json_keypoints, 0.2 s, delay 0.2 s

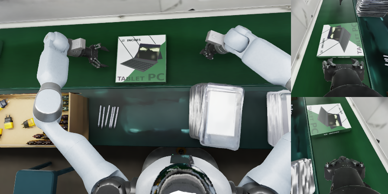R 615 -105 93, 22 37 -90, 95 -29 11, 0. L 604 378 89, 10 -51 -85, -99 -1 -11, 83. Camera 135 5 1192, 23 15 -96, 3 -99 -14
{"right": {"points": [588.6, -149.8, 200.9, 605.7, -101.9, 91.7, 624.7, -107.7, 94.0]}, "left": {"points": [593.0, 439.7, 191.1, 553.4, 377.6, 83.3, 655.5, 378.5, 94.2]}}

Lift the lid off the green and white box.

{"right": {"points": [599.1, -138.0, 184.3, 619.3, -91.2, 75.2, 638.1, -97.5, 77.8]}, "left": {"points": [602.8, 433.9, 174.2, 565.1, 371.0, 66.3, 666.8, 372.0, 78.8]}}
